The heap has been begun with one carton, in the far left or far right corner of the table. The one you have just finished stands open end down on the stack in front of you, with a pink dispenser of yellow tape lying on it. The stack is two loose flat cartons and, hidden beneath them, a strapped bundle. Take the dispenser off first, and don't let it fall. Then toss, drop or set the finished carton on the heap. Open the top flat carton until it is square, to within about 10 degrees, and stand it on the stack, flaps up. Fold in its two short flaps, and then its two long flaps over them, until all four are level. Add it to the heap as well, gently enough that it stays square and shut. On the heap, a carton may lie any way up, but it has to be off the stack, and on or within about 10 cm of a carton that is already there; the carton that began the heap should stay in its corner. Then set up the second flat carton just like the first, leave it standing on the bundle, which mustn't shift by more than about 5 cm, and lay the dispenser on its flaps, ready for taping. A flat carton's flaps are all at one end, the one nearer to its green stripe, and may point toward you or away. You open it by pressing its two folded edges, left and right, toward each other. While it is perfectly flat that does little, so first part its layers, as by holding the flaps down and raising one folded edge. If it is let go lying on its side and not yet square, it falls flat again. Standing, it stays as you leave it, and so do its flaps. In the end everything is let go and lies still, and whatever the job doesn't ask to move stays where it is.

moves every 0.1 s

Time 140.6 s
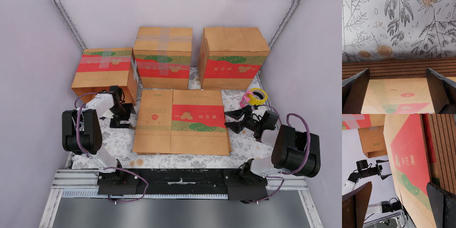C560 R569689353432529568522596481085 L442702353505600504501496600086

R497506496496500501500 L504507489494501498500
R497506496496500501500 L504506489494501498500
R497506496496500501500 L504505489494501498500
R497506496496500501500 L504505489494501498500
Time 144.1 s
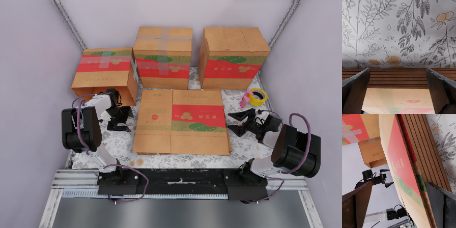C560 R575693352439534572518594470086 L439705350507600498502502600086

R504489506506500499500 L500498503
R504489506506500499500 L500498503
R504490505506500499500 L500498503
R504492504504500499500 L500498502
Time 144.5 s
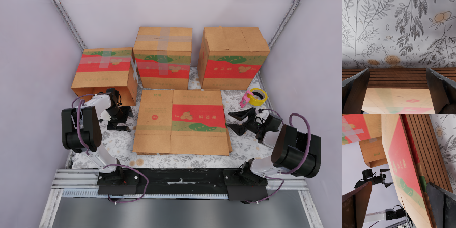C560 R575692353439532573519595473086 L439705351507600498502501600086

R503493503503500499500
R502496502
R502498502
R502499502
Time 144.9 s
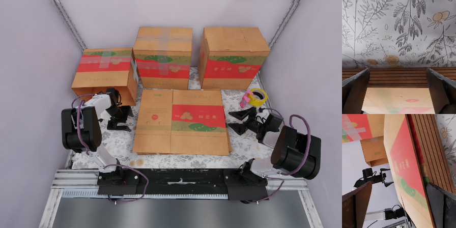C560 R575690354439531573519595476086 L439705351507600499502501600086

R502500502
R502501501
hold
R500502499
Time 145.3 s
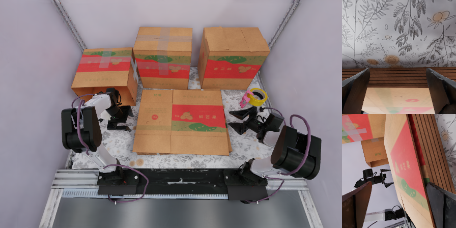C560 R576690354440531573520595476086 L439705351507600499502501600086

R500502499
R499502499
R499502499
R499502499
R500502499
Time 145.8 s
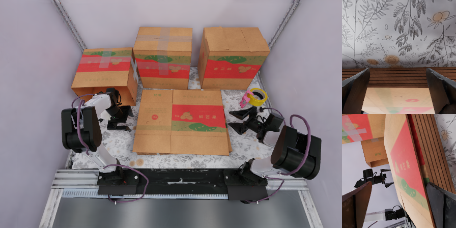C560 R576690354439531573519595476086 L439705351507600499502501600086

hold
hold
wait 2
R493501499500497500500
R487502498500495500500
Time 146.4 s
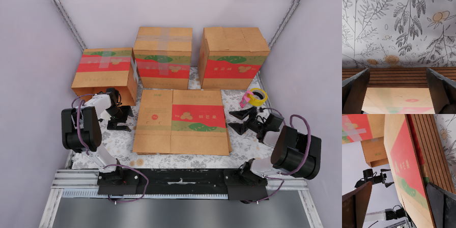C560 R575690354439531573519595475086 L439705351507600499502501600086

R480502497500492500500
R475502495501490500500
R474501495501490500500
R475500494501490500500
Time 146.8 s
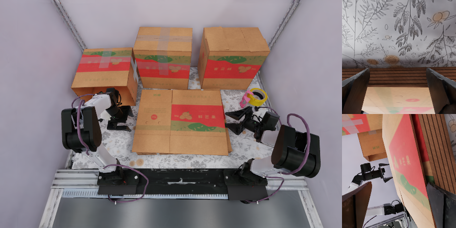C560 R570690353434531568521595477086 L439705351507600499502501600086

R480500494501492500500
R486500495500494500500
R500501498500500500500
R508501501500503501500
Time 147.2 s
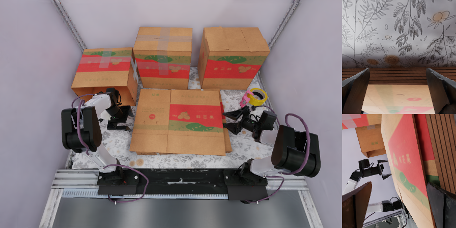C560 R567690353432531566522595478086 L439705351507600499502501600086

R511501501500504501500
R513501502500505500500
R512500501500505500500
R510499501501504500500
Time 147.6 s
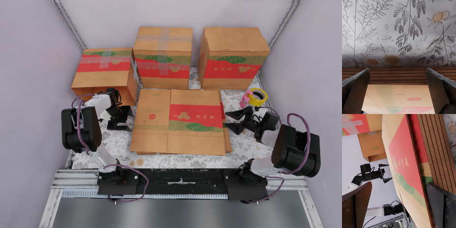C560 R571691353435532569521595476086 L439705351507600499502501600086

R508499501501503500500
R504500500
R501500500502500500500
R498503499
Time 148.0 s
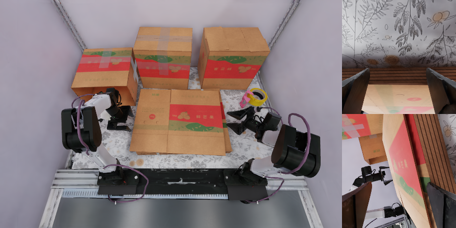C560 R573691354437532571520595476086 L439705351507600499502501600086

R496505499501499500500
R495507498500498500500
R495505497
R496505497
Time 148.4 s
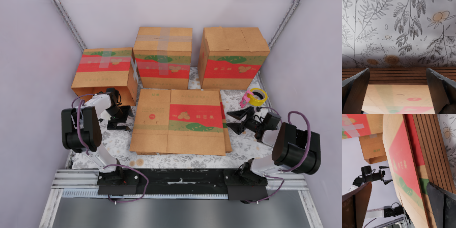C560 R573691354436531571520595477086 L439705351507600499502501600086

R496505497
R496505497
R496505497
R496505497
R497505497
R497505497
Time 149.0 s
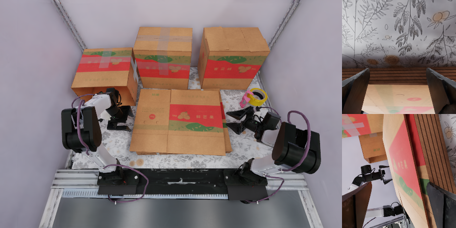C560 R572691354436530570520595477086 L439705351507600499502501600086

R498505496
R499505497
R499505497
R499505497
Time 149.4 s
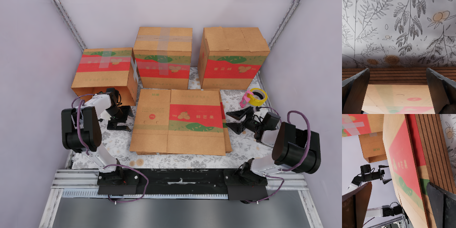C560 R572691354436530570521595479086 L439705351507600499502501600086

R499505497
R499505497
R499504497
R499504497
R499504497
R499504497
R499504497
R499503498
R499503498
R499503498
R499503498
R499503498
R499503498
R499503498
R499503498
R499503498
R499503498 L506500503
R499503498 L512500505
R499503498 L517500505
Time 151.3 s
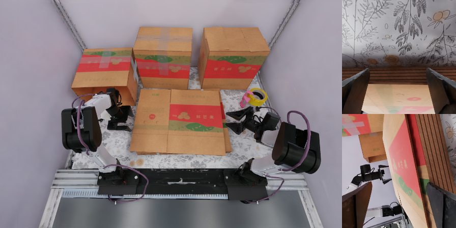C560 R572691354436530570521595479085 L440705351507600499502501600086

R499503498 L519500505501499500500
R499503498 L519500505
R499503498 L518500505
R499503498 L521500505
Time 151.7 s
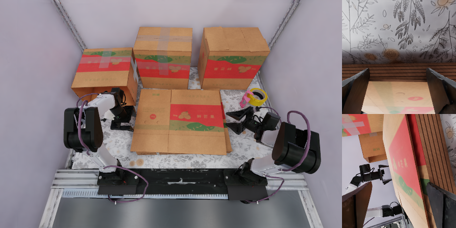C560 R572691354436530570521595479085 L443705351506600498503502600086

R499503498 L523500505
R500503498 L525500505
R500503498 L525500504
R500504499497501501500 L520500504501500498500
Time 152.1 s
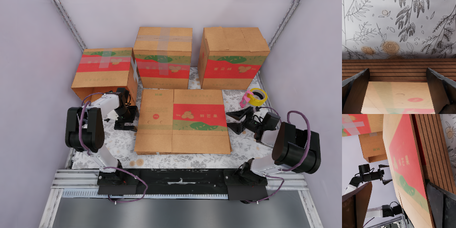C560 R572691354436530570521595479085 L448705350503600498502502600086

R501504499497502501500 L516499504501501497500
R500496501497505502500 L514499504501502496500
R498488503498507503500 L513499504501502495500
R493481500502503504500 L510499504502502495500
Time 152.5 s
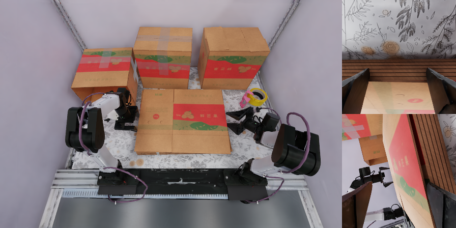C560 R572691354438531572520595476085 L448705350503600498501502600086

R489475498505499506500 L508499504502502495500
R488472498508495507500 L507499504501502495500
R486468498510492508500 L508499504501502495500
R485464498512490509500 L508499504501501495500
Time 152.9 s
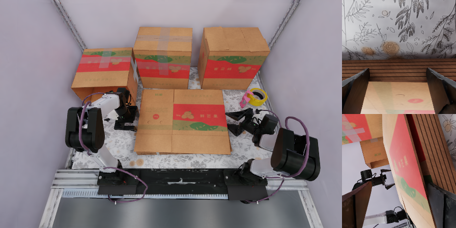C560 R570691353440532574517595473086 L447705350503600498503502600086

R486461499514490508500 L509499504501501495500
R488459500516490507500 L509499504501500495500
R489460500516489506500 L509499504501500495500
R489461499516489506500 L509499504501500496500
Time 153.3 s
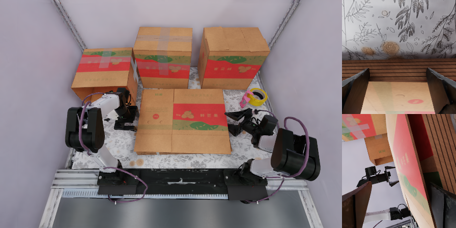C560 R569689352437528573513596475086 L447705350503600498503502600086

R488463497515489506500 L508499504501500496500
R487464496515489506500 L508499504501500496500
R489467497514490505500 L507499503501500496500
R492468499514491504500 L507499503501500496500
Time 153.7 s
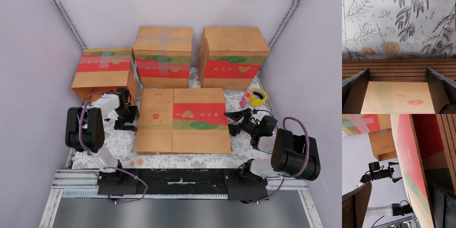C560 R566687351434523572510597478086 L447705350503600498502502600086

R495470500513492503500 L507499503501500496500
R496472501512493502500 L507500503501501497500
R496474501512493502500 L507500503501501497500
R496474501511493502500 L506500503501501497500
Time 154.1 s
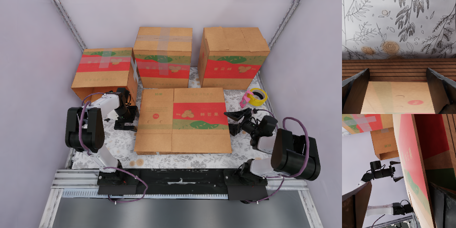C560 R566685351434521572510598480086 L448705350504600498502502600086

R496475501511493502500 L506500503501501497500
R497479501510494501500 L506500503
R499483503509496499500 L505500502
R501488504507498498500 L503500502
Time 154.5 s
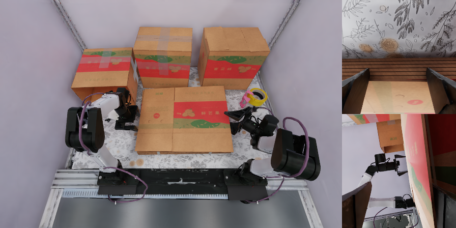C560 R564681350428515568507599487086 L449705351506600498501502600086

R502493505505500498500 L502500501
R503498504503502498500
R503501503
R502502502
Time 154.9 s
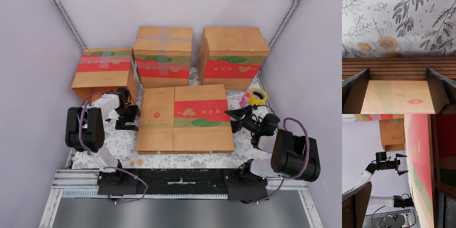C560 R564679350428513568509599491086 L449705351508600499501501600086

R502503502
R502503502
R502503502
R502503502
R501503501
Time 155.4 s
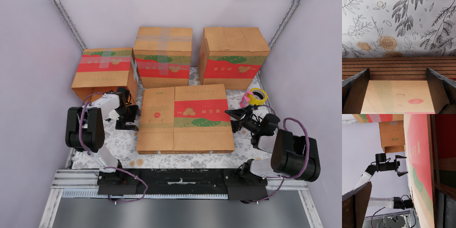C560 R565679351429513569509599491086 L450705351508600499502501600086

R501502500 L498501499
L498501499
R500502499 L498501499
L498501499
L498501499
